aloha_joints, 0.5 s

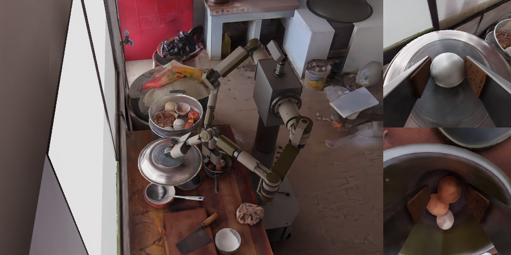R joints -34 103 -53 59 77 40, 366 55 61, 0 0 -100, 50 -87 0, 55. L joints -3 41 -104 -75 50 -26, 641 230 448, 57 -41 -71, -58 -81 0, 50. Camera 735 1571 1932, -11 -71 -70, -99 16 0
[-0.052, 0.713, -1.811, -1.301, 0.875, -0.450, 0.59, -0.585, 1.806, -0.920, 1.027, 1.345, 0.690, 0.66]

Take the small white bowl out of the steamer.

[-0.052, 0.713, -1.811, -1.301, 0.875, -0.450, 0.09, -0.493, 1.794, -1.007, 1.103, 1.439, 0.741, 0.66]
